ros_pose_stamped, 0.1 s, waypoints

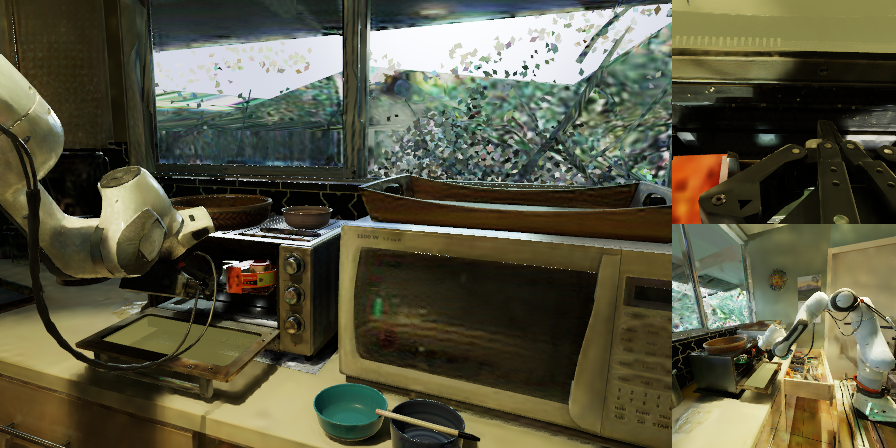R 721 107 128, 62 10 -78, -15 99 1, 0. Camera 38 -591 447, 86 48 -17, 49 -87 0
pose: {position: {x: 0.7213, y: 0.1072, z: 0.1281}, orientation: {x: -0.071, y: 0.940, z: 0.029, w: 0.332}}
gripper: {position: 0.0000}

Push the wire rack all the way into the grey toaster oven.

pose: {position: {x: 0.7351, y: 0.1079, z: 0.1305}, orientation: {x: -0.062, y: 0.944, z: 0.024, w: 0.322}}
gripper: {position: 0.0002}
